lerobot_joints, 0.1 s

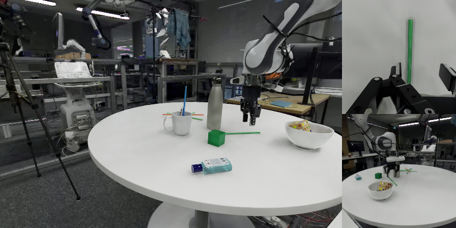R joints -19 22 10 -126 -8 147 -66, 547 -91 60, -1 -2 -100, -89 46 0, 60. Camera 80 622 305, 81 -52 -26, -54 -84 1
{"j1.pos": -19.0, "j2.pos": 22.3, "j3.pos": 9.7, "j4.pos": -125.7, "j5.pos": -7.5, "j6.pos": 146.6, "j7.pos": -65.9, "grip.pos": 69}

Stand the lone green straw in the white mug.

{"j1.pos": -19.8, "j2.pos": 27.2, "j3.pos": 10.2, "j4.pos": -123.3, "j5.pos": -7.1, "j6.pos": 149.5, "j7.pos": -68.3, "grip.pos": 69}
